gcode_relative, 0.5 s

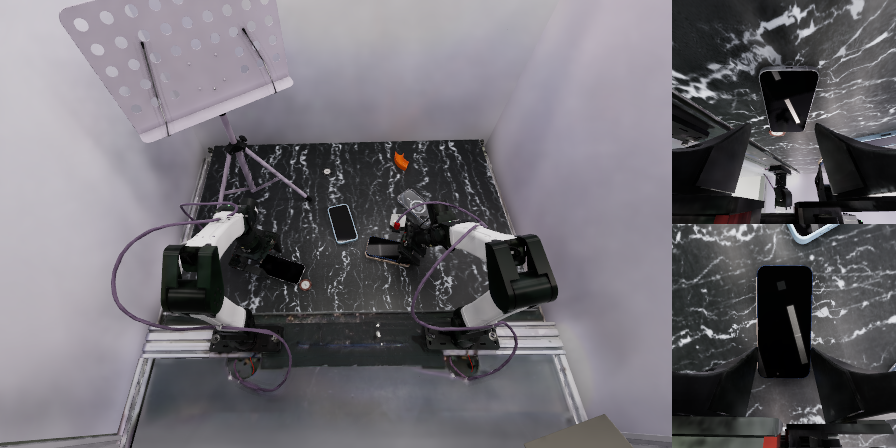R 265 -162 38, 17 70 -70, 97 -25 -1, 71. L 220 249 55, -4 -6 -100, 94 -34 -1, 84. Camera -180 25 960, 51 2 -86, 0 -100 -2

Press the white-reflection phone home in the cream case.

T1 G91 G1 X1.4 Y11.4 Z18.5 A-0.1 B0.1 C-0.1 S85.2
T2 G91 G1 X8.0 Y2.5 Z-28.1 A-1.5 B0.5 C0.0 S84.8
